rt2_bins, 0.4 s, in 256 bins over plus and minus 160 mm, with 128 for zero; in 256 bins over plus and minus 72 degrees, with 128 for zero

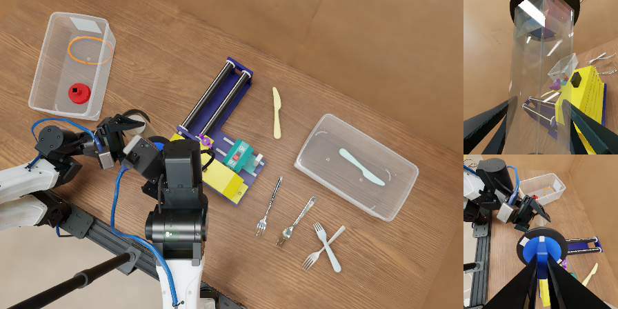R 277 -1 325, 21 64 -74, 98 -17 13, 13. L 305 89 225, 56 -82 6, -64 -48 -61, 65. Camera 271 -180 959, 14 8 -99, 49 -87 0

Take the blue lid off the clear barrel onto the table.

0 128 128 129 104 92 180 255 128 128 128 128 128 128 189
